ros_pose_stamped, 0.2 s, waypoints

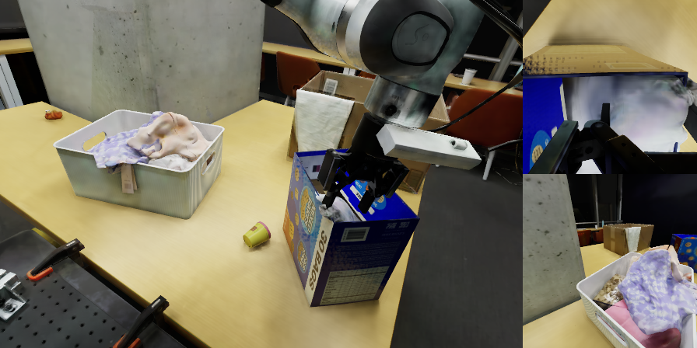R 600 -345 233, -14 14 -98, -69 70 19, 70. Camera 173 -424 544, 72 43 -54, 55 -83 7
pose: {position: {x: 0.6003, y: -0.3447, z: 0.2325}, orientation: {x: 0.376, y: -0.921, z: -0.089, w: 0.037}}
gripper: {position: 0.0696}

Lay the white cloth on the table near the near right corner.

pose: {position: {x: 0.6041, y: -0.3456, z: 0.2303}, orientation: {x: 0.366, y: -0.927, z: -0.081, w: 0.033}}
gripper: {position: 0.0698}
